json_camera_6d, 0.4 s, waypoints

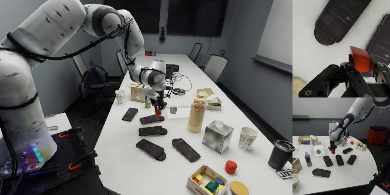R 78 94 1054, 1 89 46, -68 -33 66, 30. Camera 653, 3 -90 -43
{"arm": {"position": [0.078, 0.094, 1.054], "rotation": [-0.737, 0.318, -0.596, -0.675, -0.327, 0.661], "gripper": 0.030}}

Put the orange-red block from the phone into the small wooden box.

{"arm": {"position": [0.150, 0.157, 0.919], "rotation": [-0.792, 0.280, -0.542, -0.610, -0.354, 0.709], "gripper": 0.000}}
